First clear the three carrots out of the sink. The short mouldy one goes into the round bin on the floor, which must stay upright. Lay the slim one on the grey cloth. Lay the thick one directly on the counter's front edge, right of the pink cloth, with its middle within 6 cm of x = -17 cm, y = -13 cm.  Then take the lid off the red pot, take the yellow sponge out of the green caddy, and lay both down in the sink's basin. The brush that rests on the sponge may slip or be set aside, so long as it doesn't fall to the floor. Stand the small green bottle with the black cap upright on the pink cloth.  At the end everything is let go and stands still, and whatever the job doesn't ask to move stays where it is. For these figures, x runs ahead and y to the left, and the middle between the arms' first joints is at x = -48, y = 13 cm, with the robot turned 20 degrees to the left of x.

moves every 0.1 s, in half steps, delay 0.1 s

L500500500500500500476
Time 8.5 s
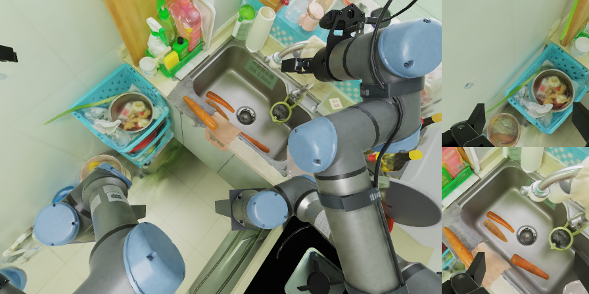C573 R570620344495587549600502507088 L388621334497587548600500505088

L500498500500500500476
L500498500500500500477
L500498500500500500494
hold
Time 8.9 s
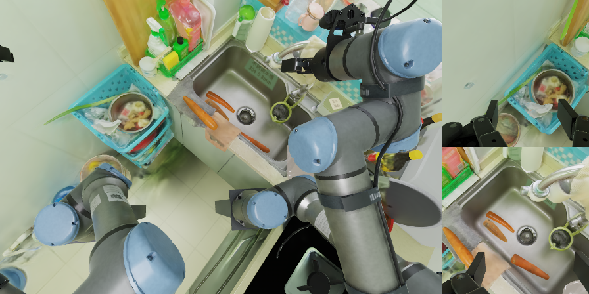C573 R570620344495587549600502507088 L388621334497587548600500505063

hold
L503498506500504500500
L510496519496512502500
L522494540492526503500
L537494560489538507500
L553496583487550507500
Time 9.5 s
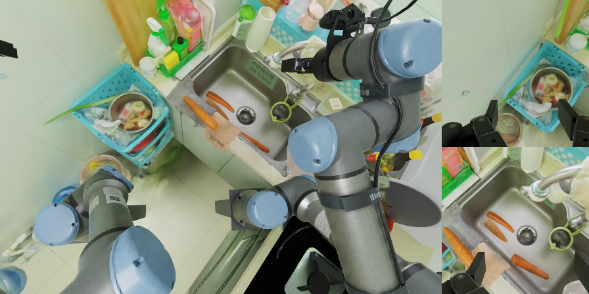C573 R570620344495587549600502507088 L391620340502589545600502492064

L575502603485562512500
L599512620483570512500
L629526629481576514500
L659540634482580516500
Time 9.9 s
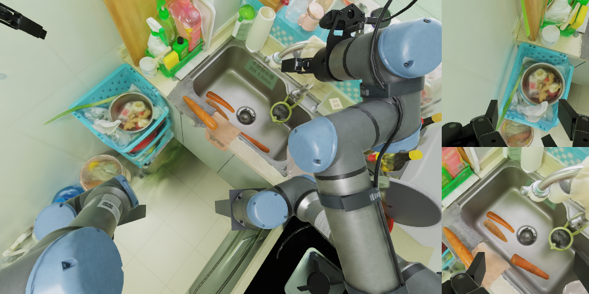C573 R570620344495587549600502507088 L408621361511594533587506451064

L689556629484584518500
L716572616486584520500
L732582598488582519500
L741590573488578519500
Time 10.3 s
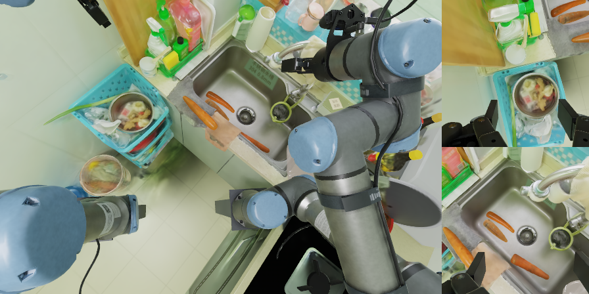C573 R570620344495587549600502507088 L446633383513598516550508414064

L736594547490572517500
L719592521492562515500
L687582504493552513500
L642562497495540511500
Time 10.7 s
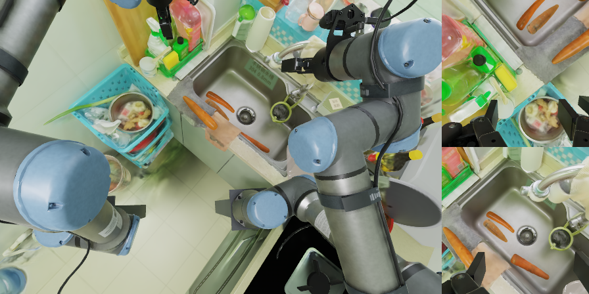C573 R570620344495587549600502507088 L486650389508599506510506401064

L588540495497526506500
L538518496498510502500
L510506499
hold
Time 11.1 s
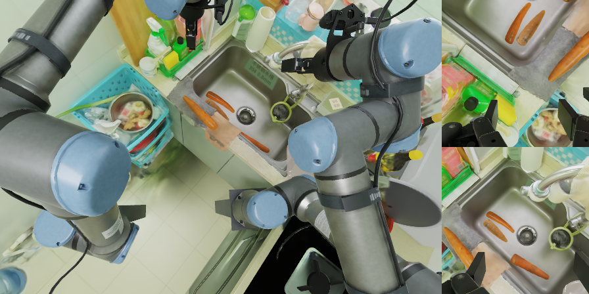C573 R570620344495587549600502507088 L497655388506600504499504400064

hold
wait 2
L511522505500504500500
L536582520498516504500
L572668534493532507500
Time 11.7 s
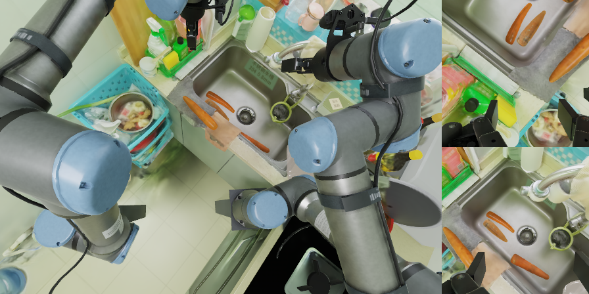C573 R570620344495587549600502507088 L499659389506600504496504400064

L604752535489548509500
L621810517487556509500
L579712504493538507500
L572728480491538509500
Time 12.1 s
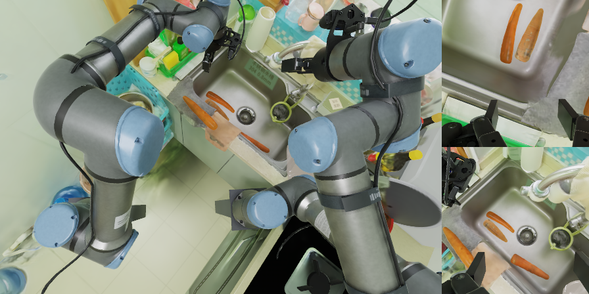C573 R570620344495587549600502507088 L518707393500600496466496406064

L570752460489544509500
L562722461491538507500
L545690455492532505500
L535668452492528505500
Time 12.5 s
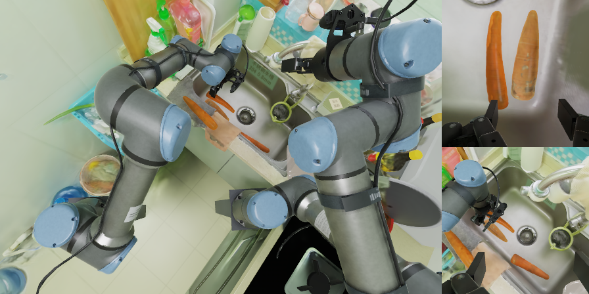C573 R570620344495587549600502507088 L528741388495600492448490415064

L532670446492530505500
L511574475496514502500
L501518492
hold
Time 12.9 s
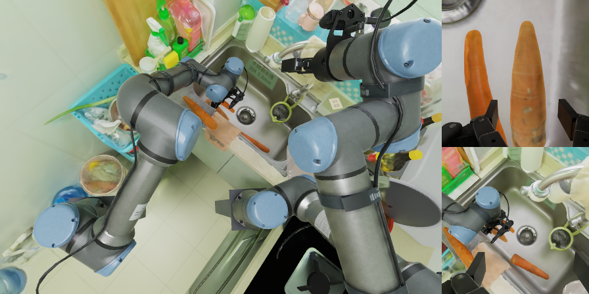C573 R570620344495587549600502507088 L532762381491599489438486423064

hold
hold
L498510498500498500491
L498518496500494500491
L497522494500494500492
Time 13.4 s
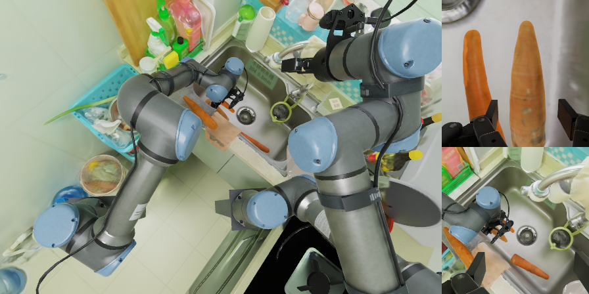C573 R570620344495587549600502507088 L532764380492599489439486422055

L497520494500494500500
L496518496
L498518496
L498516496
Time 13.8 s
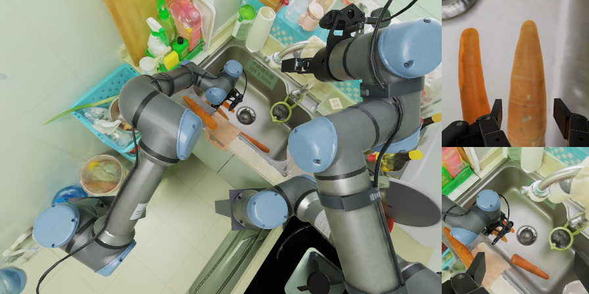C573 R570620344495587549600502507088 L532767380492599489441486421055

L498516496
L498514496
L498512498
L498510498
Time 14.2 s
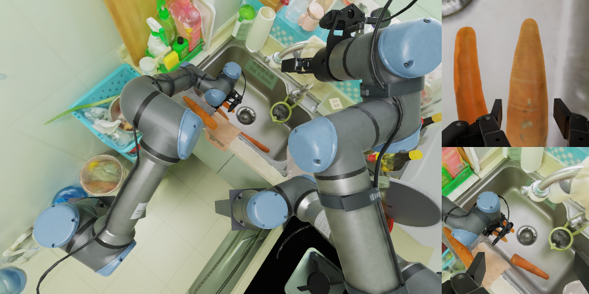C573 R570620344495587549600502507088 L532769379492599489441486421055

L498508498
L500508498
L498508498
L498508498
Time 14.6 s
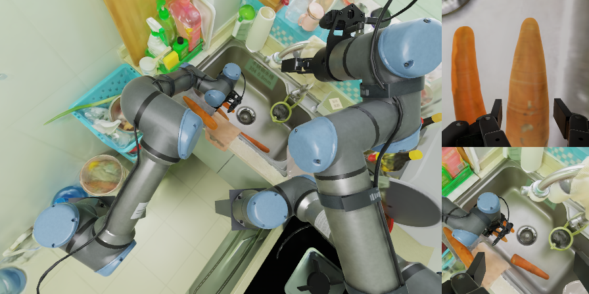C573 R570620344495587549600502507088 L531771379492599489441486421055

L500508498
L500508498
L500508498
L500506500
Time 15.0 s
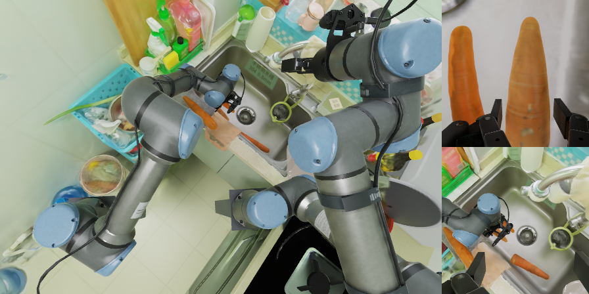C573 R570620344495587549600502507088 L531772379492599489441486421055

L500506500
L500506500
L500504500
L500506500
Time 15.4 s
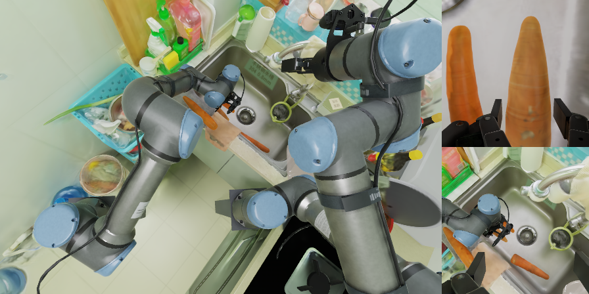C573 R570620344495587549600502507088 L531773379492599489441486421055

L500506500
L498506498
hold
hold
